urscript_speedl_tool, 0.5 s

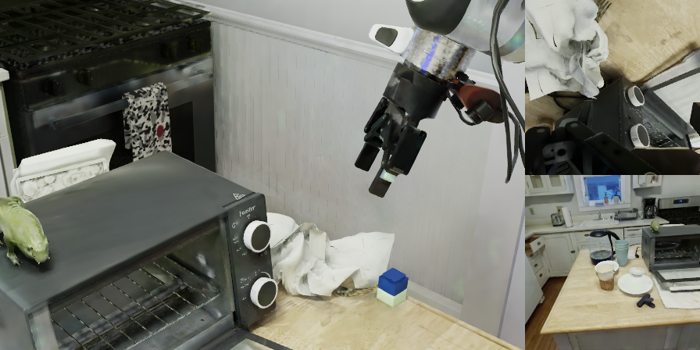R 143 443 850, -42 90 -11, 9 -9 -99, 88. Camera 660, 0 45 89, 100 0 0

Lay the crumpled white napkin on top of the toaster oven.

speedl(in_tool([0.004, -0.059, 0.036, 0.00, -0.06, -0.01]), a=5)
rq_move(0)
